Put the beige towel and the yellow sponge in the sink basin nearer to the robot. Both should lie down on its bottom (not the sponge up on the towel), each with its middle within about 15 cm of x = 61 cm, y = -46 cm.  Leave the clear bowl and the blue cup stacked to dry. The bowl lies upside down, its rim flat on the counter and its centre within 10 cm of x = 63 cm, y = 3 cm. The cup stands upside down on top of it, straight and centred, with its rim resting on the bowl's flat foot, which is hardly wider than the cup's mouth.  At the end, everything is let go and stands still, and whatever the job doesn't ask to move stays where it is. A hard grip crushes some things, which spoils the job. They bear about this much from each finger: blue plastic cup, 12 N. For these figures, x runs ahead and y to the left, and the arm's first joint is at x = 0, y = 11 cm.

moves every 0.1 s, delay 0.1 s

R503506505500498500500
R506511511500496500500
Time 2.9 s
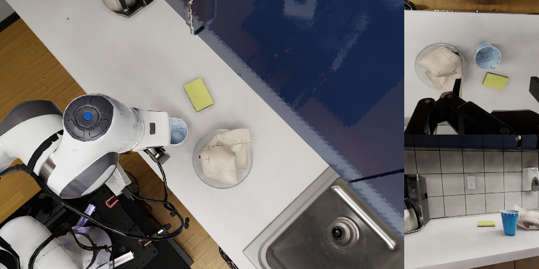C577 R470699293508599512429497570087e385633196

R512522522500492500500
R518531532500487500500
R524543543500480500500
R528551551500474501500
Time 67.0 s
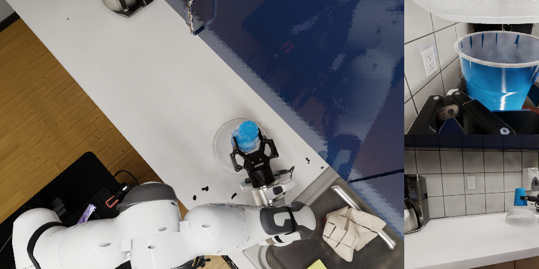C577 R534749312466483592406499465075e480671238

hold
hold
R500499502
R499498501
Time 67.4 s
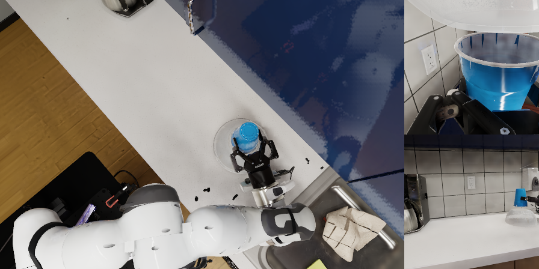C577 R534749312466482592406500465075e481673237

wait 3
R499504500
R500509500
R501514500
R502519500
R502520500
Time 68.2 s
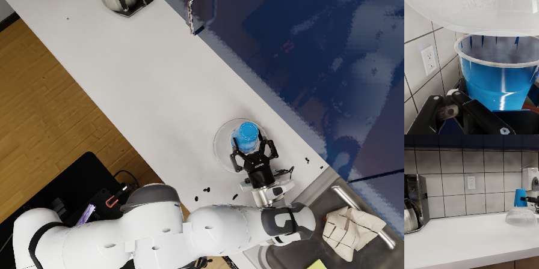C577 R534751312466482592406499465075e481674237

R503519500
R503513500
R504508500
R504505500
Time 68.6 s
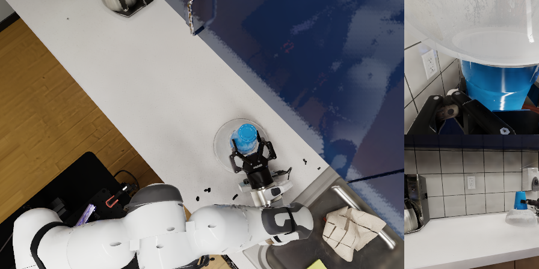C577 R534755312466482592406499465075e482676237

R504503500
R503503500
R503504500
R502504500
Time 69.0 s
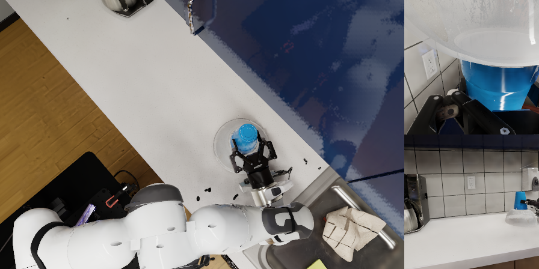C577 R534755312465482592406499465075e482677237

R502503500
R502502500
hold
hold
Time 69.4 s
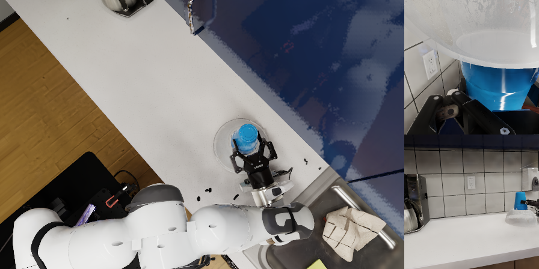C577 R534755312465482592406499465075e483677237

hold
hold
R500502500499500500512
R500501500499500500512
R500501500499500500510
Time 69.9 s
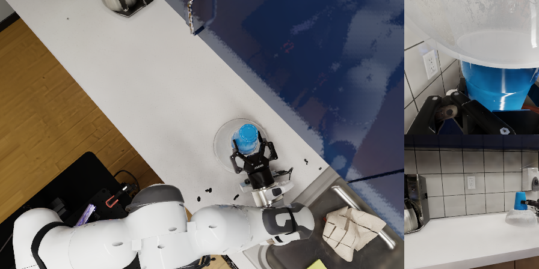C577 R534755312466482592406499465085e483677237

hold
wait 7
R502498494
R504497487
R509496475
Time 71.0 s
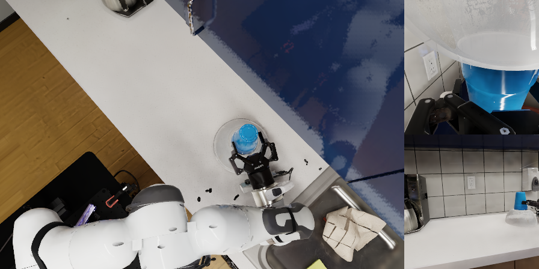C577 R535756311465483592406499465087e483677236

R512494465
R514490458
R514486455
R513479457
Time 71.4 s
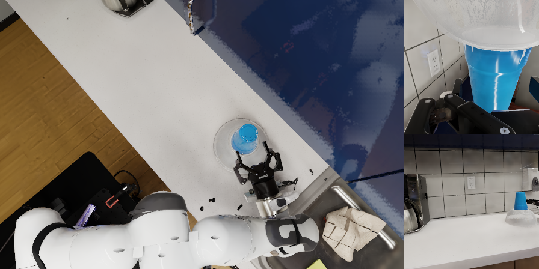C577 R539755300467485593406501467087e484677232

R512473460502498502500
R509470467502498502500
R506469473501498502500
R503472480501497503500
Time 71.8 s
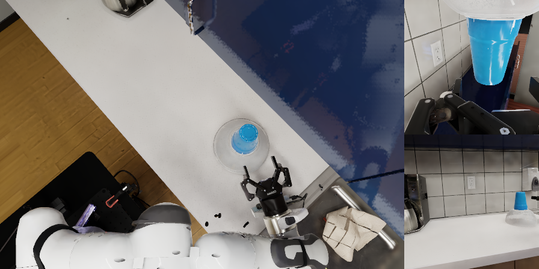C577 R544749290467484593406502467087e484677227

R500476485500497503500
R498483491500497503500
R496489495501498503500
R496492497501498503500
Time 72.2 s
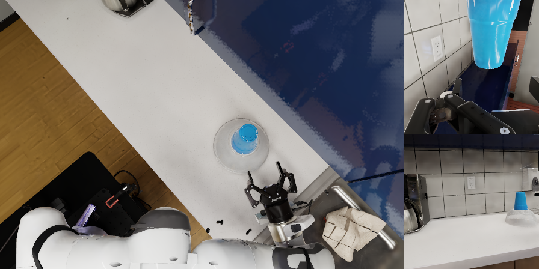C577 R545745287467484593406502466087e483675225

R495493497501498503500
R495493497501498503500
R496493497501498503500
R497494498
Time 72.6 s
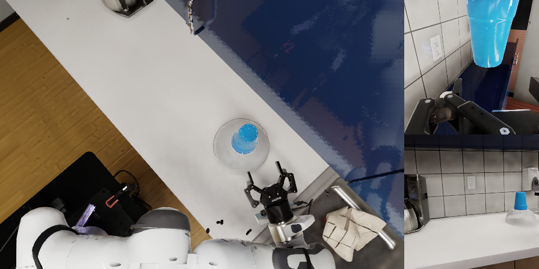C577 R545744286466483593406501466087e483675225

R498496499
R499498500
hold
R500499502
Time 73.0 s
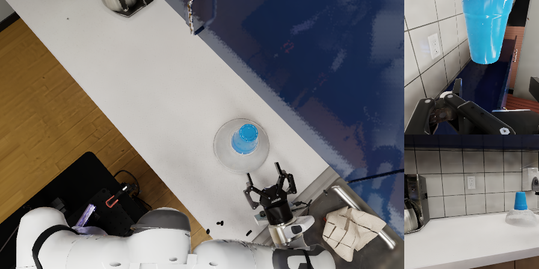C577 R544743285465482592406499465087e483674225

R500499502
hold
hold
hold
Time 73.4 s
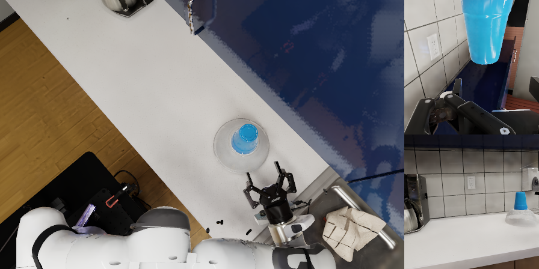C577 R544743286465483592407499464087e483674225

hold
hold
hold
hold
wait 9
